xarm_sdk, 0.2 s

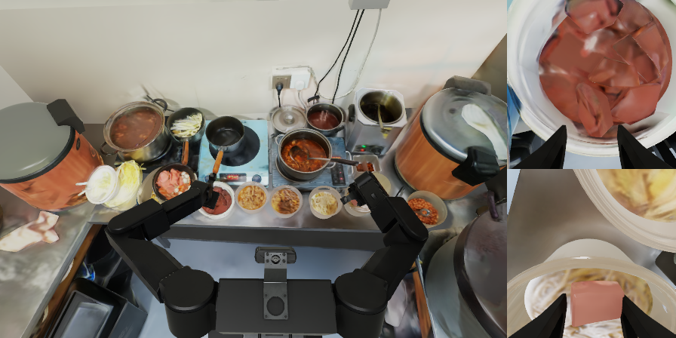R 486 -389 73, 1 1 -100, 88 47 2, 45. L 440 254 112, 8 -3 -100, -28 -96 0, 43. Camera -86 38 1331, 50 2 -87, 2 -100 -1
right.set_servo_cartesian([485.7, -388.5, 73.1, 179.0, -0.4, 117.8])
right.set_gripper_position(379)
left.set_servo_cartesian([440.0, 254.3, 112.1, 179.8, -4.6, -16.1])
left.set_gripper_position(364)

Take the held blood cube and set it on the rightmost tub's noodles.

right.set_gripper_position(382)
left.set_servo_cartesian([439.4, 256.0, 109.9, 178.5, -3.4, -12.1])
left.set_gripper_position(373)
